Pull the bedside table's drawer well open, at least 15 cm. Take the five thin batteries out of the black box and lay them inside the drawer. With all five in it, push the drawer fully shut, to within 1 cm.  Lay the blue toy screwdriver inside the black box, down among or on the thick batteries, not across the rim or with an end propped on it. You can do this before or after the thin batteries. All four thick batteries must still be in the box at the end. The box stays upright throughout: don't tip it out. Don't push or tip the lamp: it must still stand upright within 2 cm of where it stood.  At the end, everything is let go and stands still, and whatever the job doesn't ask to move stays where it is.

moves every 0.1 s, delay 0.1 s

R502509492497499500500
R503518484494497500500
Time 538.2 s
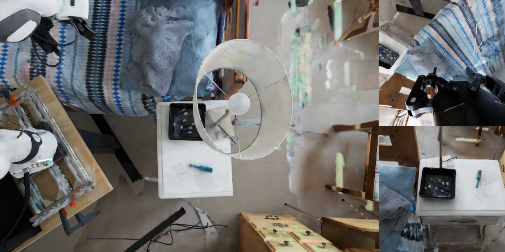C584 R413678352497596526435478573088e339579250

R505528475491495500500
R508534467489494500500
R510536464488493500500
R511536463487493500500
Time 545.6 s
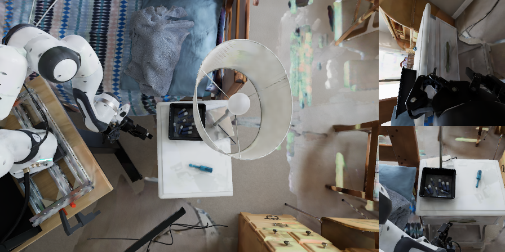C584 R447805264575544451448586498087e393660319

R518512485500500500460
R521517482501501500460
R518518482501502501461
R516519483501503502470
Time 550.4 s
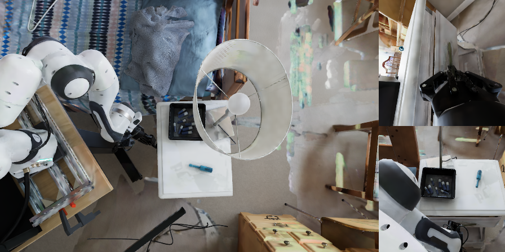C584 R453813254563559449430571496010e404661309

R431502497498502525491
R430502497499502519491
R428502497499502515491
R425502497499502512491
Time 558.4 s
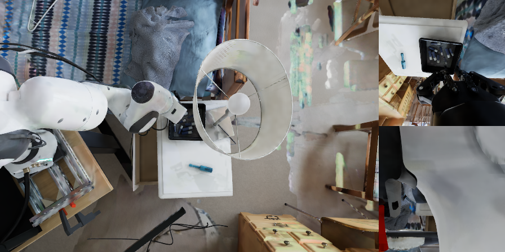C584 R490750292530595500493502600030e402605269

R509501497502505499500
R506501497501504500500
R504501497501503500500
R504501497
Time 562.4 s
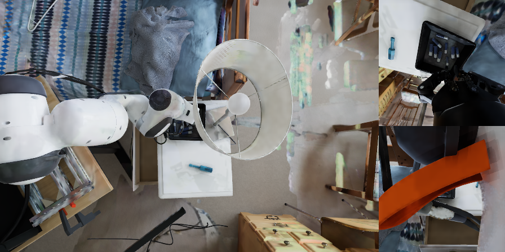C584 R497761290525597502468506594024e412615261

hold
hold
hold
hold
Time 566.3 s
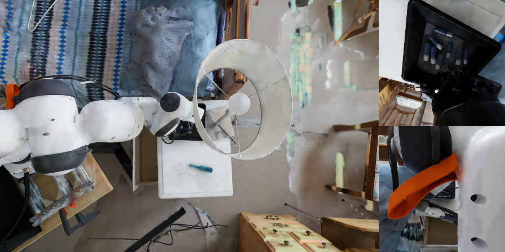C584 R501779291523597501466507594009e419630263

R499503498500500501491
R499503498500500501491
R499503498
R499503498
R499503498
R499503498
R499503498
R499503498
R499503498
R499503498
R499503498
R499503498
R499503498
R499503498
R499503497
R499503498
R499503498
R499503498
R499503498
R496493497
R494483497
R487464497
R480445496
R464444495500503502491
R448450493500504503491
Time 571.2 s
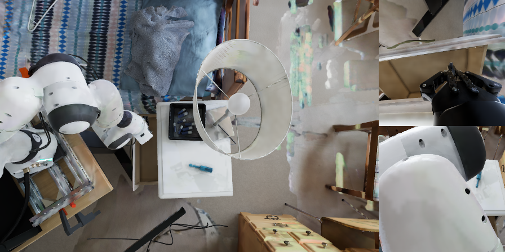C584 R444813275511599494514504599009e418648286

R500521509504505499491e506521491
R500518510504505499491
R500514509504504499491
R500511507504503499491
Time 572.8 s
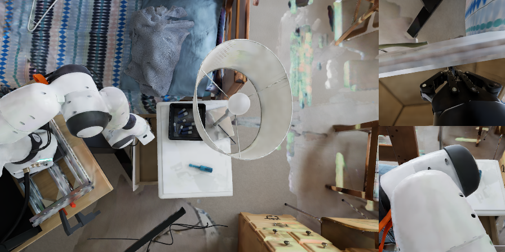C584 R444827276512599496517502598017e420663285

R499493503
R499493501
R498493500
R497494500
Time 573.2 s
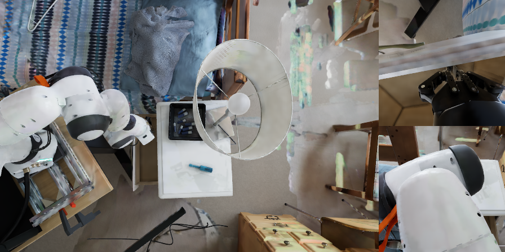C584 R444827277512599498519500598018e420663283

R497496500
R497498500
R498499499
hold
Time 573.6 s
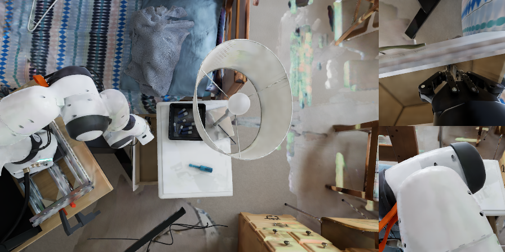C584 R444825277512599498519500598018e420661283

hold
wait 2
R501489500
R501478500
R502456501500498499500
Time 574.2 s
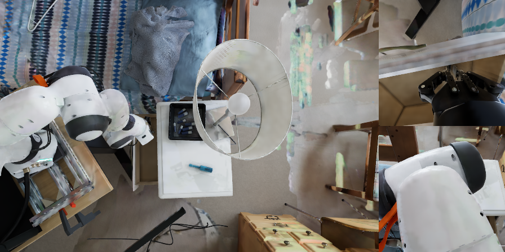C584 R443824277512599498519500598018e420658283

R502439501500496500500
R502424501500494500507
R500416500500493501507
R503413500500492502505
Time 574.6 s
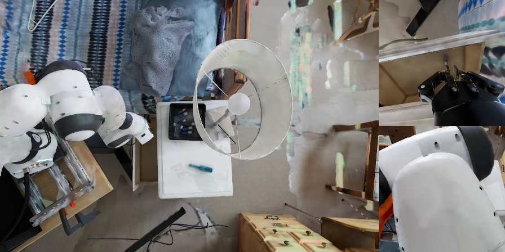C584 R446807279515599500515498599025e418643281

R506414499500492503500
R519419499500492503500
R530423498500491502500
R542432499500491502500
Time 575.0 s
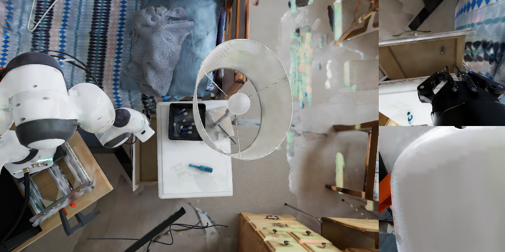C584 R451787280514599502508497600025e413624275

R550439500500491502500
R551453499500492502500
R552465499499493501500
R549477499499494501500e499496475
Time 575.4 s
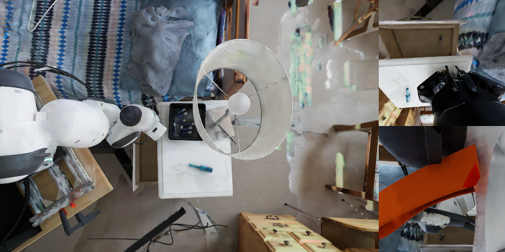C584 R466767281513599505499495600025e407609261

R538488500499495501500
R534494502499497501500
R531497503
R530499502499499501500
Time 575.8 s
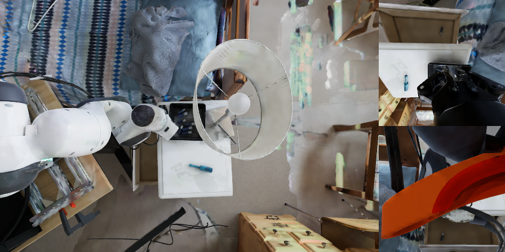C584 R474763281514599505494495600025e406608256

R528501501
R525503500500499502500
R522505499
R521506499
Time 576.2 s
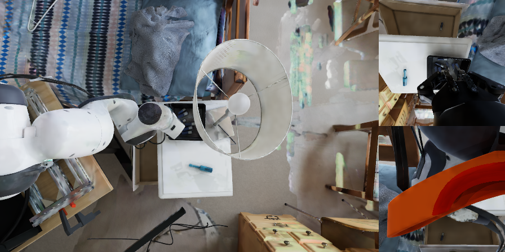C584 R480760282514599505493496600025e406608255

R520507499
R519507500
R519506501
R517506501
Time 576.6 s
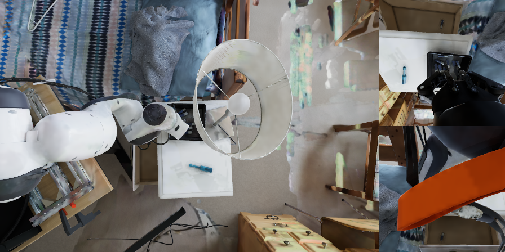C584 R483760282513599506492495600025e407609253

R514507500
R511507499
R509508499
R509507499
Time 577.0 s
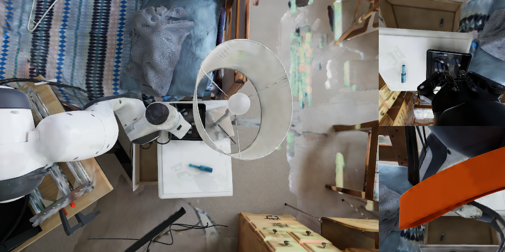C584 R484760282513599506492495600025e408610253

R509507499
R509506499
R506505499
R503503500
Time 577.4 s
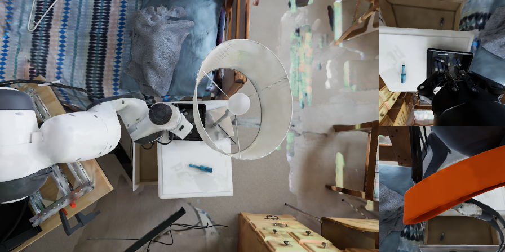C584 R486761282512599505493495600025e409611253

hold
hold
hold
R499498499
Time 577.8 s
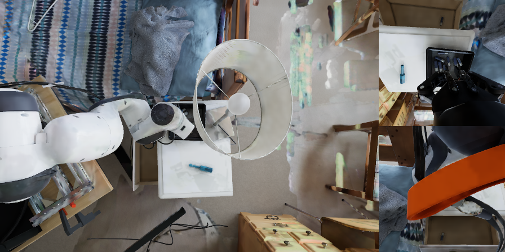C584 R487762282512599506493495600025e410613253

R499498499
R499498499
R499498499
R499498499
R499498499
R499498499
R497506500
R494514500498500501500
R490526501497501502500
R488536502496501502500
R490537503496502502500
R497535503497501500500
R505531503
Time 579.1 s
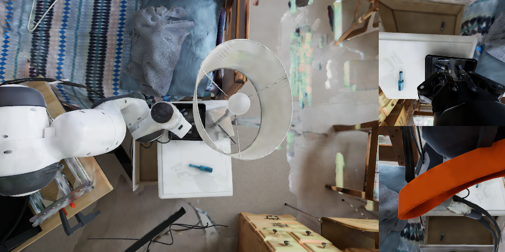C584 R481770282507600502493498600025e412616256

R509527502
R511524501500501497500
R510521501500501497500
R510519501500501497500
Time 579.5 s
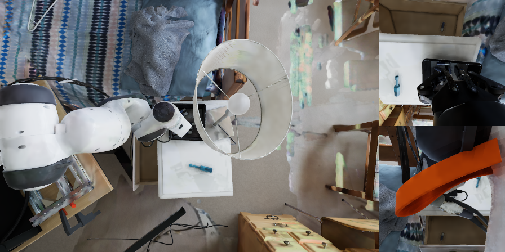C584 R482776282506600502494499600025e415620257

R509516502500501496500
R508516502500501496500
R508516502500500496500
R507516502499500497500
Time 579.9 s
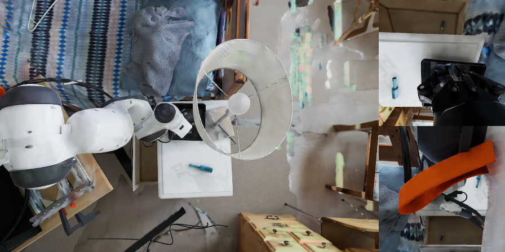C584 R482778282506600502494498600025e416622257

R507514502499500497500
R507511502499500497500
R507509502500500496500
R506509501500500497500
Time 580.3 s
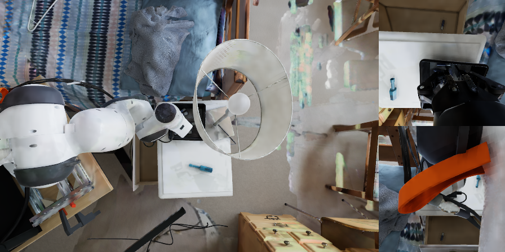C584 R483780283506600502494498600025e417624258

R505508501500500497500
R505508501499500497500
R505508501500501497500
R503506501
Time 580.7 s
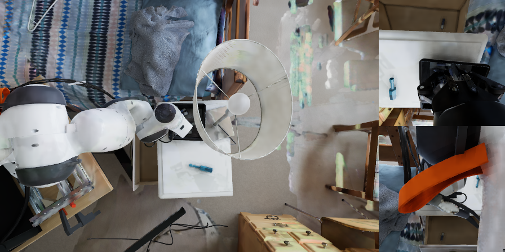C584 R484781282508600502494499600025e417624258

R502503501
R502503501
R501503501
R501503501
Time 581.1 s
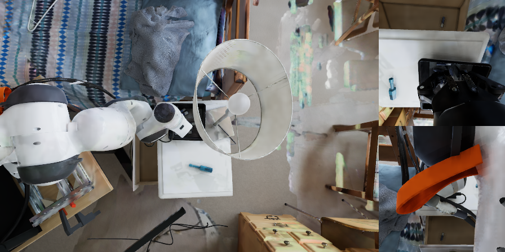C584 R484781282509600502494499600025e417625259

R500503501
R500503501
R500503501
R500503501
R500503501
R500503501
R500503501
R500503501500500500476
R500503501500500500476
R500503501500499500478
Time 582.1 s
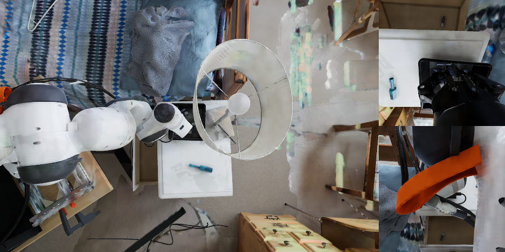C584 R484781282509600501495499600018e417625259

R498501504500499500488
R498501504500499501491
R497501504500500501491
R497501504501500501491
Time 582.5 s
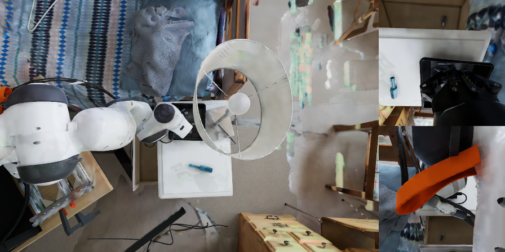C584 R485781282510600501494499600009e417625259

R497501503
R497501503
R497501503
R497501503
R497501503
R497501503
R497501503
R497501503
R497501502
R498501501
R498501500
R498501500
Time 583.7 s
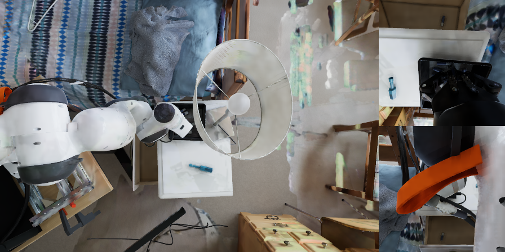C584 R485781283510600502494499600009e417625259

R498501500
R498501500
R498501500
R498501500
R498501499
R498501499
R498501499
R497491499
R496480499
R493461498
R491441495
R478438487498501501491
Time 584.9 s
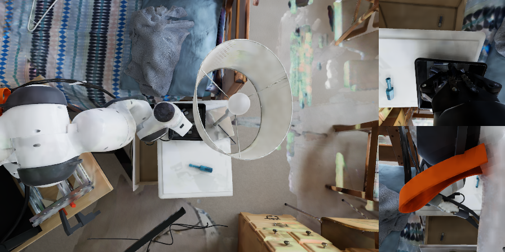C584 R484778285509599504494496600009e416622257

R464441482497503501491
R455452480497504502491
R448472479497505502491
R448487479497506502491
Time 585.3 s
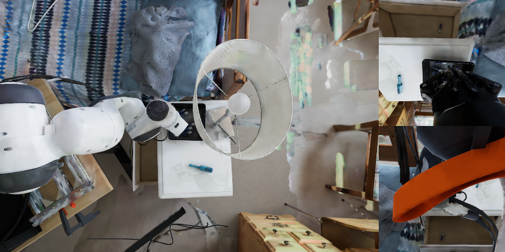C584 R478769284508600503496497600009e411614256

R451497478498507501491
R455505479498507500491
R460509480498507499491
R463513481498506499491
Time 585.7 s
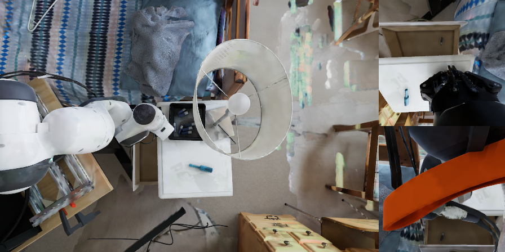C584 R464772280504600503501497600009e409611257

R462520480498506500491
R467523482498506499491
R471525483498506499491
R478528484498506498491
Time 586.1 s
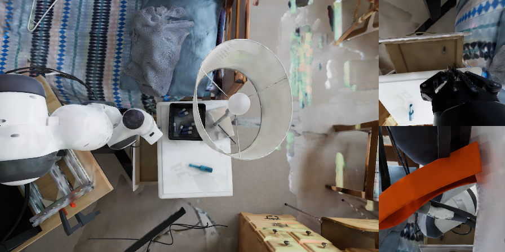C584 R450782276501600501507499600009e412616262

R484531485499506498491
R488533484499507498491
R495536484499507499491
R504539485498507498491
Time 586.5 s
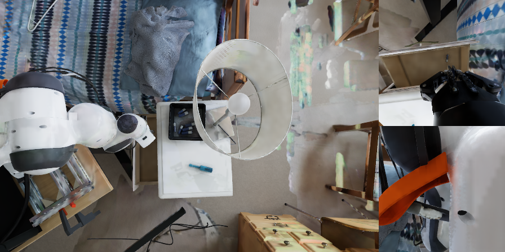C584 R442792274499600501512499599009e416625265

R510540486498506498491
R513542488498505497491
R514543489498504497491
R515540490499504497491
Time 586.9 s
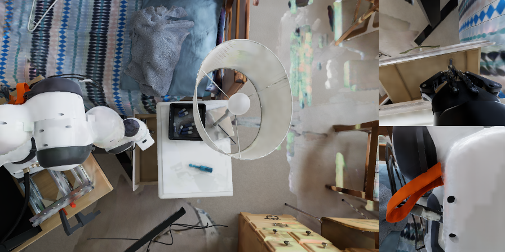C584 R439807272497600501517500599009e422639266

R516530491499503496491
R516524492499502496491
R517518492499502496491
R517514492498502496491
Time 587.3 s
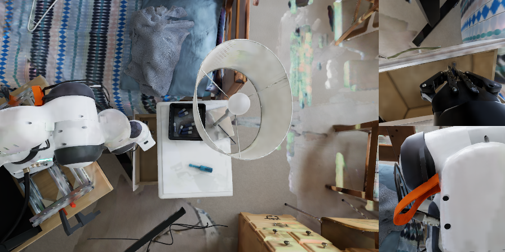C584 R439817271497600501518500598009e424649266

R517511492499502496491
R516508493499501496491
R515505493499501496491
R515503493499501496491
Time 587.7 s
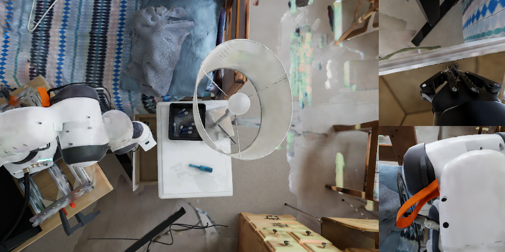C584 R439823271497600501518500598009e424655266

R515502493499501496491
R515502493499501496491
R515501493498501496491
R515498493498501497491
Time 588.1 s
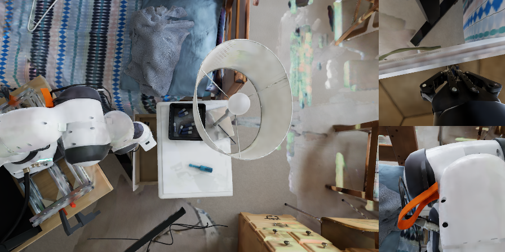C584 R439827271497600501518500598009e425658267

R515495493498501497491
R515492493498501497491
R515491493498501497491
R515491493498501497514
